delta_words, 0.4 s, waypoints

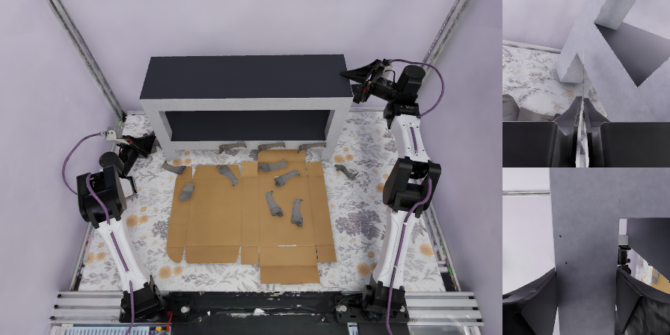R 269 672 727, -81 -1 59, -1 100 0, 50. L -386 879 678, 35 -10 93, 82 -45 -35, 2. Camera 977, -2 85 52, 100 2 0

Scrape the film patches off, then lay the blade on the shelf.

R down 4 near 1 ccw 1 close 42 L left 8 down 2 near 51 tipaway 4 cw 3 tipleft 14 close 2
